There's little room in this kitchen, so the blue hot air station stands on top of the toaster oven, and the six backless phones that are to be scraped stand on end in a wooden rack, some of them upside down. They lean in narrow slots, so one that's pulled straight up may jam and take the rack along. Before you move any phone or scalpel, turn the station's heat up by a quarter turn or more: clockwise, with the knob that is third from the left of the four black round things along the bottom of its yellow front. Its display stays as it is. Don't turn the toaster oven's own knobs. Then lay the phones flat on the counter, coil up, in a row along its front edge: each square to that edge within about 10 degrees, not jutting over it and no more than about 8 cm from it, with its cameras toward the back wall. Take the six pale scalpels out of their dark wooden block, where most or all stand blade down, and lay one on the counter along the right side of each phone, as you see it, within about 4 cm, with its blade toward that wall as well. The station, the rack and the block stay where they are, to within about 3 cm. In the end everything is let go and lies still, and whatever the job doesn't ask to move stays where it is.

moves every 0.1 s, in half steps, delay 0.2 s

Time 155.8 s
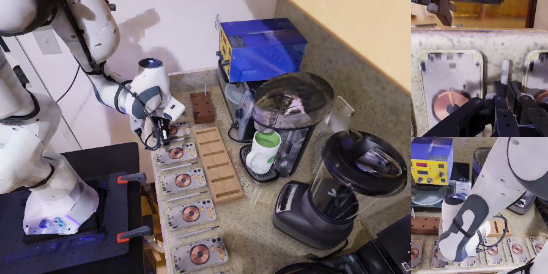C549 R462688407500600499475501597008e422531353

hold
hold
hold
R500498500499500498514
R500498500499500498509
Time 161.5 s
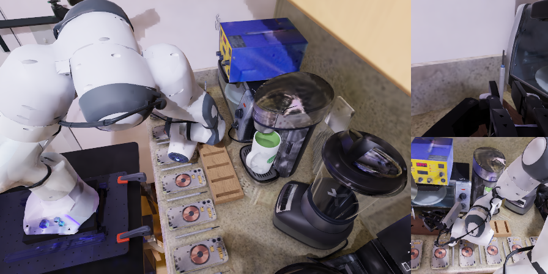C549 R498663455520500598598500480020e461559338

R524512561
R524518555497504503500
R521520543498504505500
R521520533498504505500
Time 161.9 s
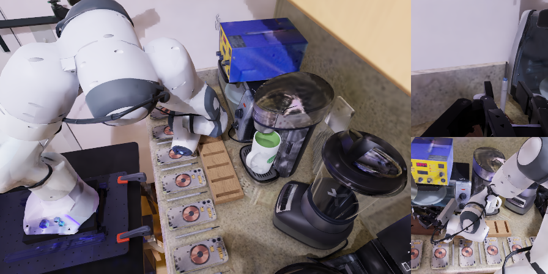C549 R500661462518499598598498482031e462560342

R518520523498504505500
R518520516497504503500
R515520515497504503500
R513518516497504503500
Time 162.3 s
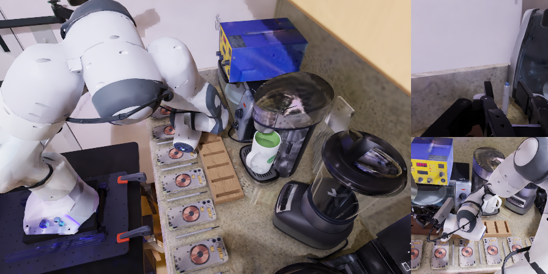C549 R501661465518499598598498482031e463561343

R511516515
R507510510
R504506505
hold
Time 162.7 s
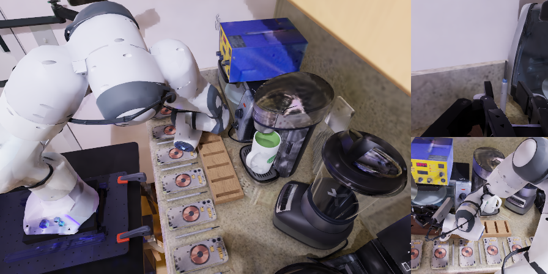C549 R502662466520500598598499480031e464562344

hold
hold
hold
hold
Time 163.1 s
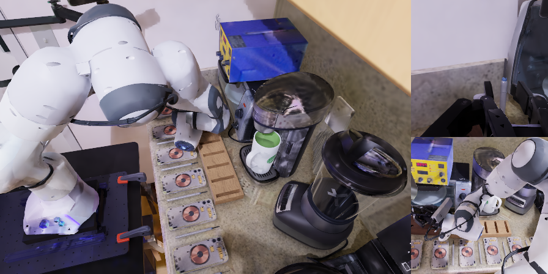C549 R502663467520500598598500480031e464563344

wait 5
R499498498500500500469
R499498498500500500469
R499498498500500500473
R497498499500500500482
R497496499500500500490
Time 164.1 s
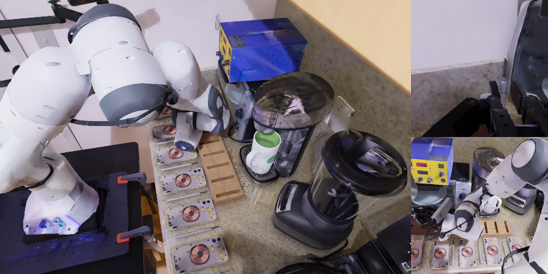C549 R503663467520500598598500480014e464563344

R497496499500500500492
R497490497500500500492
R497482497500500500492
R496470495
R494460496
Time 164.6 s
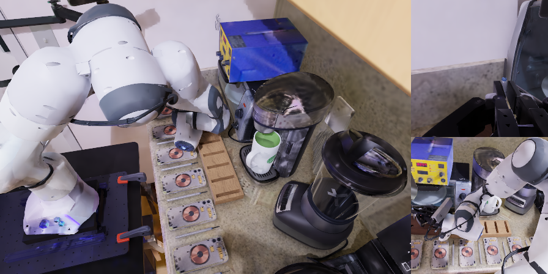C549 R503663467520500598598500480008e464563344

R494452496
R493446494
R491440495
R491436495
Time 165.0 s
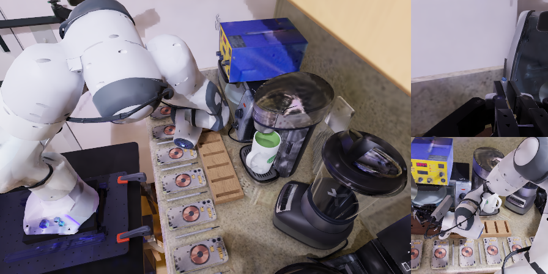C549 R503659467521499598598498479008e462561344

R486448478478496484492
R481460460458494459492
R474472439438486433492
R468478425429480415492
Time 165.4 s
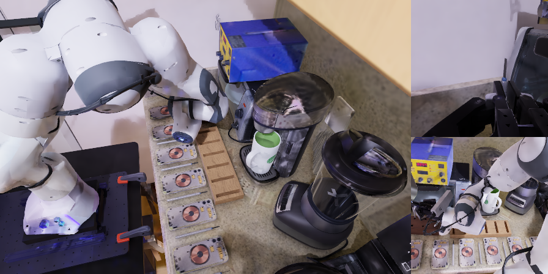C549 R502652465520502598598492480008e455552344

R460486417424470404492
R454492413422460401492
R453498416426448399492
R453504416428440398492
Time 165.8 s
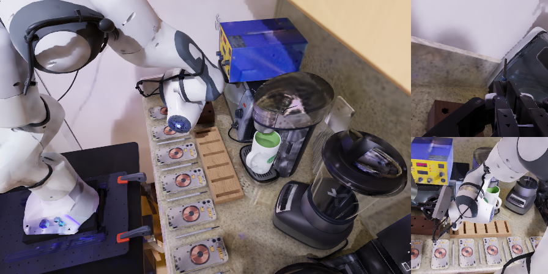C549 R500650457519525595589456494008e440540347

R457510421431432401492
R460514423434426402492
R462518432438416407492
R464520437441408410492
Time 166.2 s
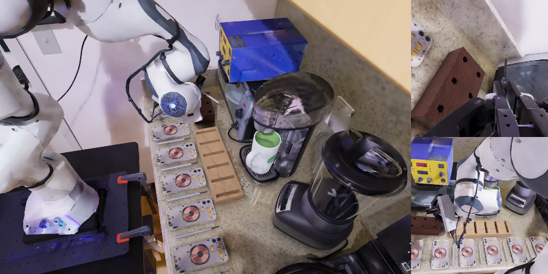C549 R493652443513554583545422543008e420531352

R465524445446402415492
R466526451448396416492
R467530460451390421492
R468530466451386423492
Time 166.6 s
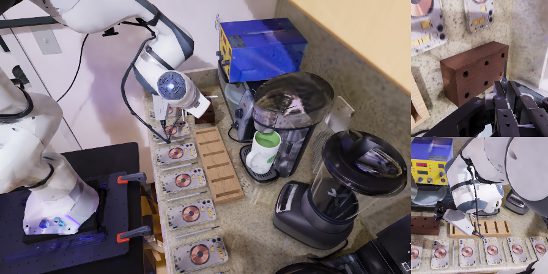C549 R488656433508573568483434573008e411528354

R470532476456380428492
R473532483460376432492
R475532491462372438492
R480534498465370443492
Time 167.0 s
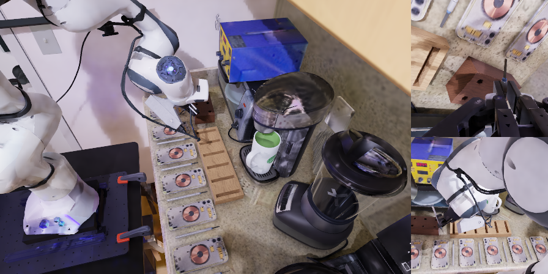C549 R483661427504584554430464562008e408528354

R482536508467366449492
R483538516469364453492
R483540527474360459492
R484540533476358465492
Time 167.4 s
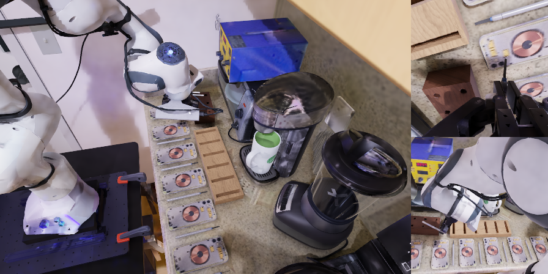C549 R478667424500594534400501498008e409528355

R485540541478358470492
R490536548479356476492
R493536555481356482492
R492536558480354489492
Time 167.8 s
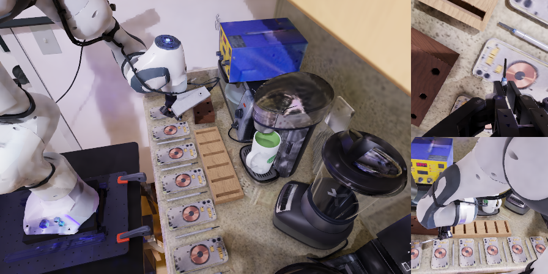C549 R475672424500599517428512432008e415530355

R490542568480366493492
R487548575481378497492
R488558573487412501492e610558529
R491566565493440503492e607560530
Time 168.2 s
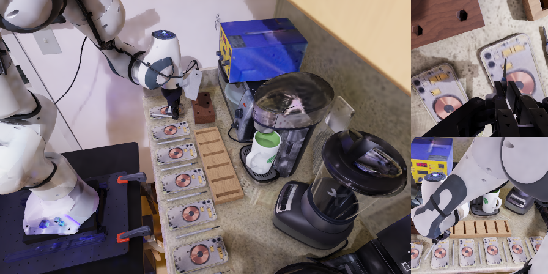C549 R472676429501600506484506401008e422532356

R503564547497466503492
R510558533500482504492
R515542524499492503492
R514526522
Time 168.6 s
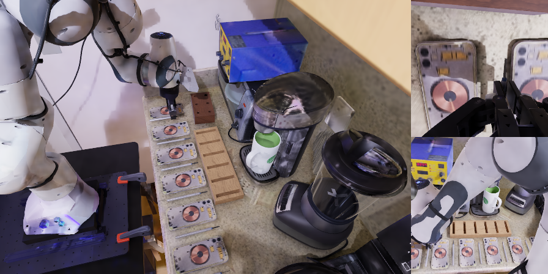C549 R468684437500600500522500402008e434538360

R514514522
R511508521
R511506519
R512506517
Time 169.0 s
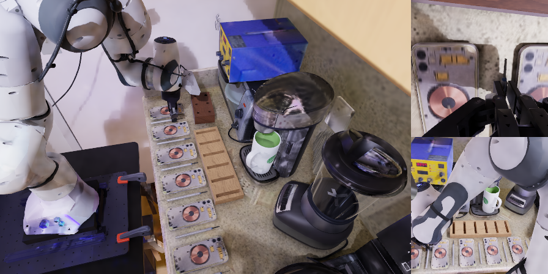C549 R469687437499600500524500403008e438541361

R509508516
R507508510
R502506506
hold
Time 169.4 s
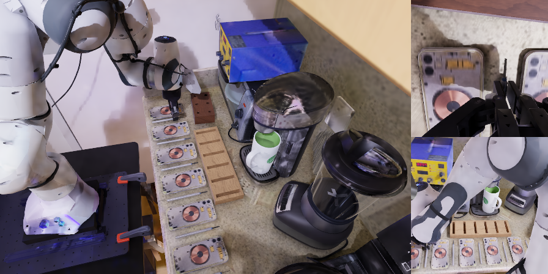C549 R470687439500600500525500403008e439541362

hold
R501496497
R499496498
R498496496
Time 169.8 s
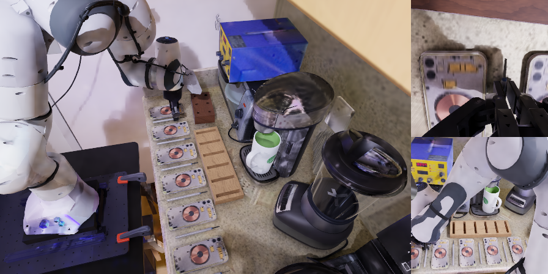C549 R470688440499600500525500403008e440542362

R498496496
R498496496
R498496496
R498496496
R498496496
R498496496500500500514
R498496496500500500509
R498494496500500500509
R498494496
R497490497
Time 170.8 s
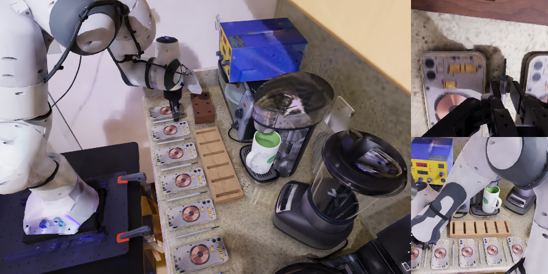C549 R471688440500600500525500403017e440542362

R497488497
R497478497
R497470497
R514454472501506493500
